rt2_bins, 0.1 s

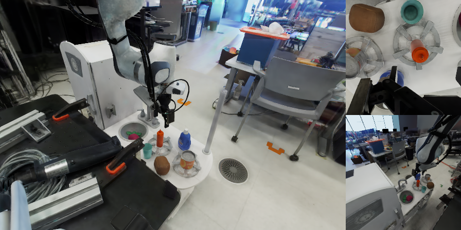R 617 43 170, -1 -1 -100, 21 98 -1, 87. Camera 176 -353 668, 64 48 -61, 65 -75 9

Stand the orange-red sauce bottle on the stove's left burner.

1 128 128 128 128 128 128 1
